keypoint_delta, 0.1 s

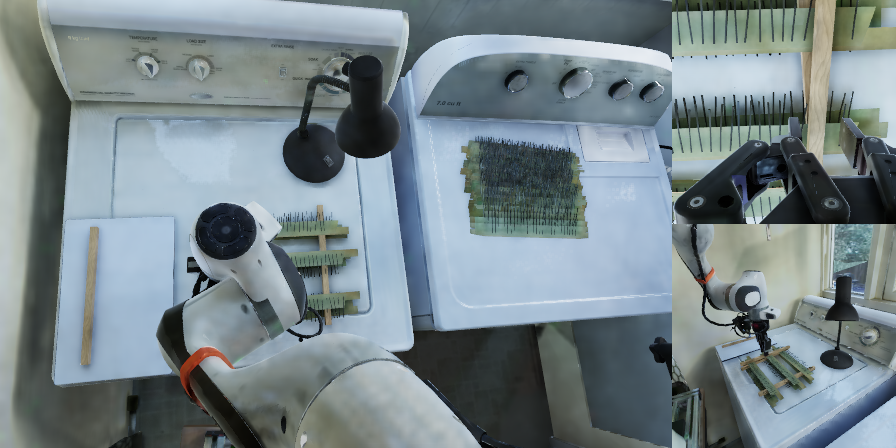R -28 823 119, -1 100 1, -100 -1 -6, 35. Camera 875, 20 95 26, 98 -21 0

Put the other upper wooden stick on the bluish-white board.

R499511505507500503498501503
